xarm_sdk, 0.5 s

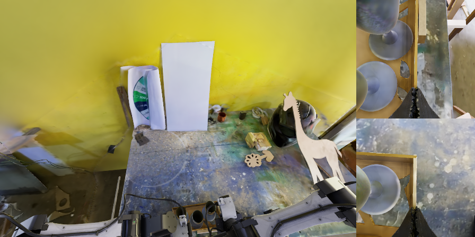R 39 -113 72, 46 3 -89, 10 -99 2, 3. L 7 69 70, -2 -61 -80, -100 0 3, 3. Camera -59 71 810, 68 -5 -73, -9 -100 -2
right.set_servo_cartesian([39.2, -113.5, 72.0, 179.0, -27.7, 6.4])
right.set_gripper_position(24)
left.set_servo_cartesian([6.8, 68.8, 69.6, 178.0, -37.3, -88.8])
left.set_gripper_position(25)

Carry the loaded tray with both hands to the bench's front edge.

right.set_servo_cartesian([41.4, -117.2, 67.6, 179.8, -29.5, 5.2])
right.set_gripper_position(0)
left.set_servo_cartesian([10.8, 65.1, 70.3, 179.5, -39.0, -89.4])
left.set_gripper_position(0)
